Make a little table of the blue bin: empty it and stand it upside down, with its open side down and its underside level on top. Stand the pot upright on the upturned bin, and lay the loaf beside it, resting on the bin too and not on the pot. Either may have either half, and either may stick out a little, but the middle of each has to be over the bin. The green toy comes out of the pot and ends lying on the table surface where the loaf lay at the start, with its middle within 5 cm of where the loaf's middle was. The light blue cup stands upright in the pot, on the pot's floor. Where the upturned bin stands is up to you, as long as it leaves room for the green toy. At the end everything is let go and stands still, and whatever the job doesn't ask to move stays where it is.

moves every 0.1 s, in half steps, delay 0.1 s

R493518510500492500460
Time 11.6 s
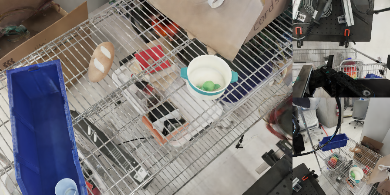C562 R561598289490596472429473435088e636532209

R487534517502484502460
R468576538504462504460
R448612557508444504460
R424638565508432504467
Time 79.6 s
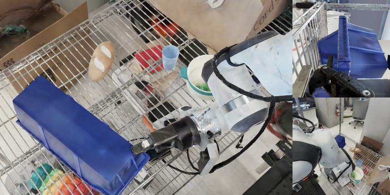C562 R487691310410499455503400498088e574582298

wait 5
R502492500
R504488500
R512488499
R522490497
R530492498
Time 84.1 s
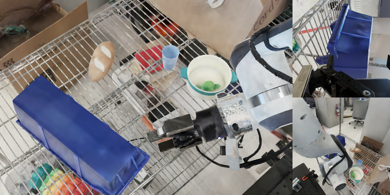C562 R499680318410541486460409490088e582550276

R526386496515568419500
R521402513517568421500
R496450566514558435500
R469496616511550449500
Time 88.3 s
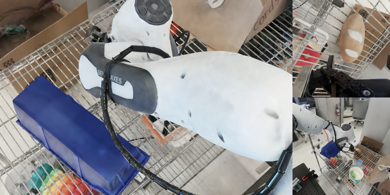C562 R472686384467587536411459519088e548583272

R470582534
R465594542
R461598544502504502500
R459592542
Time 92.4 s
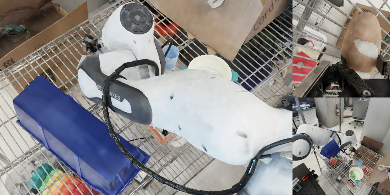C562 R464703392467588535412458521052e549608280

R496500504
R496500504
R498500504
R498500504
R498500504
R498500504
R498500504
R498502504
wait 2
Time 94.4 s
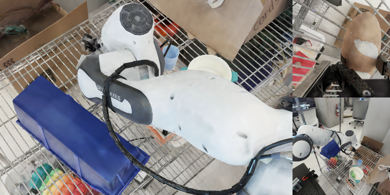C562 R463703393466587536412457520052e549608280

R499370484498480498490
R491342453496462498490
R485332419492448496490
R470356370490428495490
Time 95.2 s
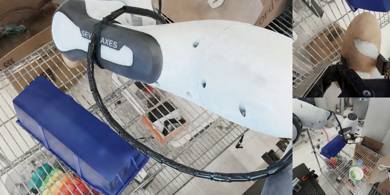C562 R447667373450586513416456468052e551581276

R454460309496402492490
R462484329498410492490
R469506348500416492490
R488542401500442492490
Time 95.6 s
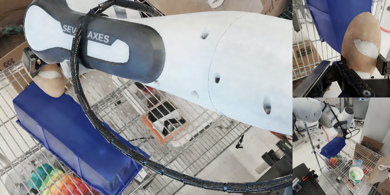C562 R437662350449586491436456437052e552576274

R505568446500466492490
R515574483500484492490
R518572497500492492490
R514556499502496494490
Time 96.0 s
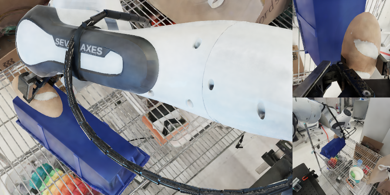C562 R436668341452586482448456427052e551578274

R508544498502496494490
R504528496
R502518498
R502514498502500496536
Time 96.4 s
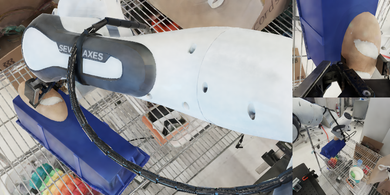C562 R436674341453586481449456426052e551581275

R504512498502500496536
R504512498502500496536
R506512498502500496528
R506512498502500496519
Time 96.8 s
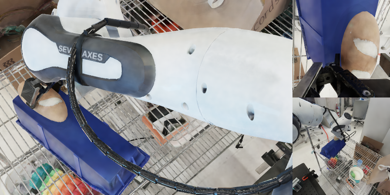C562 R436674341453586481449456426074e551581275

R506510500502500496509
R504506500
R504504500
R502500500
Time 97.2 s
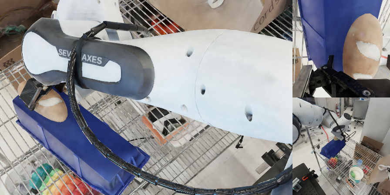C562 R437675341454587481449457425088e550581275

hold
hold
hold
hold
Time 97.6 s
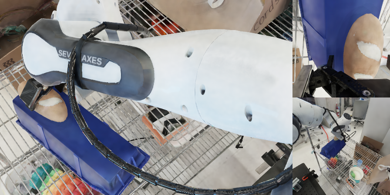C562 R437675341454587482449457425088e550582275

hold
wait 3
R510482501
R518466503
R533424510
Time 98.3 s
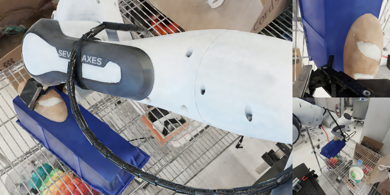C562 R437675341454587482448457426088e551581275

R551386515
R593396522500488494460
R631420524501478488460
R665474528501466484460
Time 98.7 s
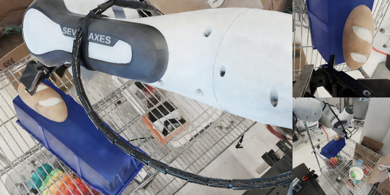C562 R441663346454587484449459424080e554574275

R680516531501458484468
R686542531501452484478
R685550529501450484488
R681546529501450484500
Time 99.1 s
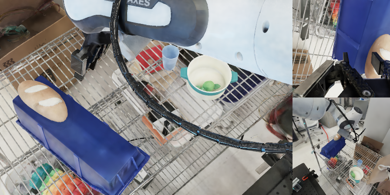C562 R465664354465591479459465415043e561567278

R677540529501450486500
R675536529501450486500
R674534531503450486500
R672534531503450488500
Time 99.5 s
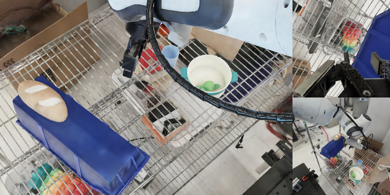C562 R491673362479595476476471407042e566567283

R672534531501450488500
R670534530501450488500
R670534532501450486500
R656532530499454488500
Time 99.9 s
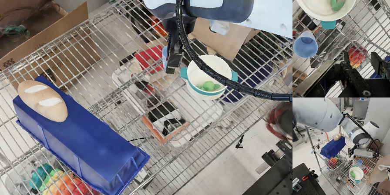C562 R519681370494597476498476403042e570566287

R641530527499458490500
R605522518498466494500
R577518513498474496500
R544510507498482498500
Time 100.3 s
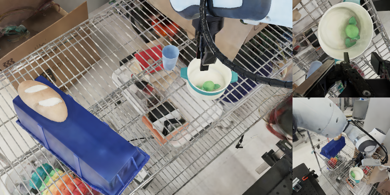C562 R536685374502597476511476404042e573567289

R522506503498488500500
R510502501500490500500
R508502500500492502500
R508500500500494502500
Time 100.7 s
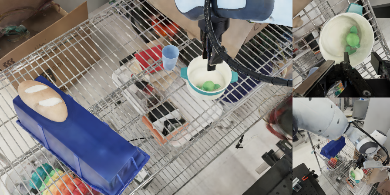C562 R539686374505597476515476404042e574567289

R506500500
R506500500
hold
hold
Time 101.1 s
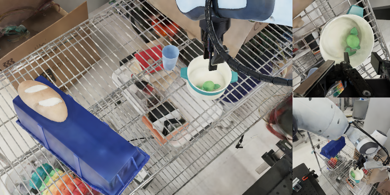C562 R540686375505597476517476404042e574567289

hold
R494500498
R494500498
R494500498
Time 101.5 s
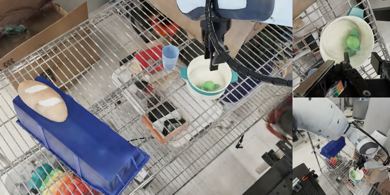C562 R540686375505597476518476405042e574567289

hold
hold
hold
hold
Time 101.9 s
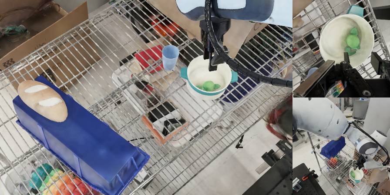C562 R540686375505597476517476404042e573567289

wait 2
R504512498
R510524499498504500500
R512540497
R512550497498506500500
R510558497
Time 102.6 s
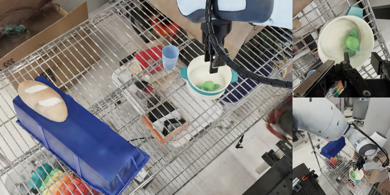C562 R541690373504597476516475404042e573567289

R506560494
R504558494
R500556494
R496556492
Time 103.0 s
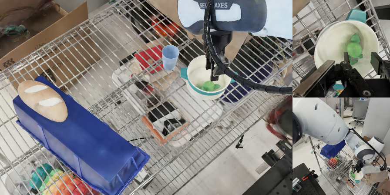C562 R543696372504597476514475404042e572570290

R494556492
R495556490
R495556490
R494552492
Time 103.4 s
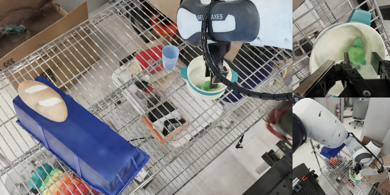C562 R543704371504597476514475404042e571573291

R494548492
R494534496
R492522500
R492512502
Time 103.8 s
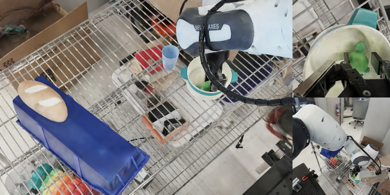C562 R544709369505597476514475404042e570575292

R490508501
R490508501500500502460
R490508501500500502460
R492506502500500502460
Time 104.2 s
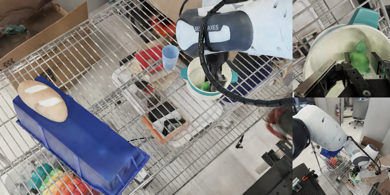C562 R543710369505597476514475404035e570575292

R496506504500500502470
R498504504500500500477
R500504504500500500477
R500502504500500500477
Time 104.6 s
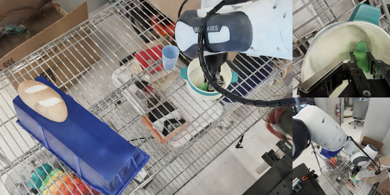C562 R542710369504597476514475404023e570575292

R500502504
R500500504
hold
hold
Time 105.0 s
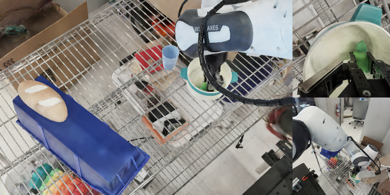C562 R542710369503597476514476404023e571576293

R502488504
R502474506
R502464508
R504456506
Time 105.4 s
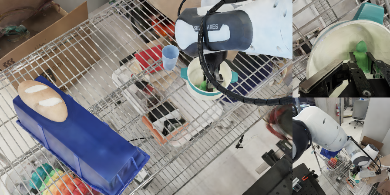C562 R542710371503597477515477404023e571576293

R506460498
R508466493
R511470487
R511474487494500496490
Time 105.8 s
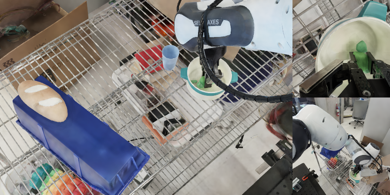C562 R541708373502597478515478404023e571576293

R513476485494500496490
R513476487496500496490
R511478489
R509484491
